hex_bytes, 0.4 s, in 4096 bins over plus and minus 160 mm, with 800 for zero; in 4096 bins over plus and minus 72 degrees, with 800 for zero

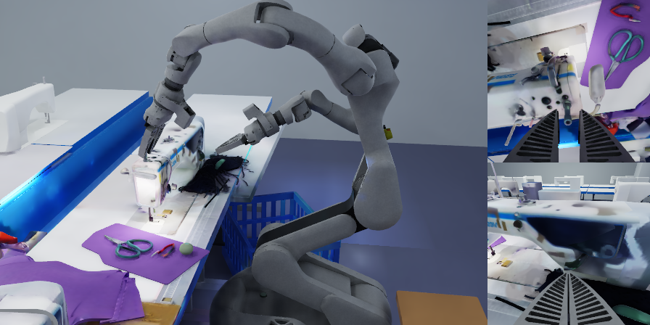R -91 666 1961, -88 47 -6, -6 1 100, 0. L -307 559 1638, -42 89 16, -35 1 -94, 32. Camera 810, 0 34 94, 100 0 0

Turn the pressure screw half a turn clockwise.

800800800800800800FFF7EF8017F76AE80255CB79
